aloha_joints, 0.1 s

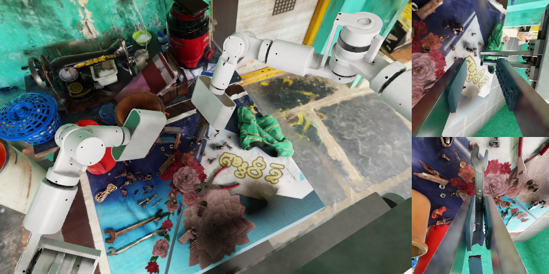R joints -4 92 -9 -31 121 77 115, 495 -89 156, -13 42 -90, -99 -7 11, 9. L joints -135 -95 135 -83 -53 75 -64, 501 -9 207, 8 -74 -67, 11 -66 75, 32. Camera 92 96 893, 45 -24 -86, -46 -89 0
[-2.349, -1.667, 2.358, -1.449, -0.933, 1.301, -1.117, 0.34, -0.062, 1.607, -0.151, -0.538, 2.111, 1.338, 2.011, 0.10]

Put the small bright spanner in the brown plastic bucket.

[-2.343, -1.666, 2.361, -1.467, -0.929, 1.304, -1.135, 0.34, -0.065, 1.620, -0.145, -0.506, 2.116, 1.346, 2.014, 0.00]
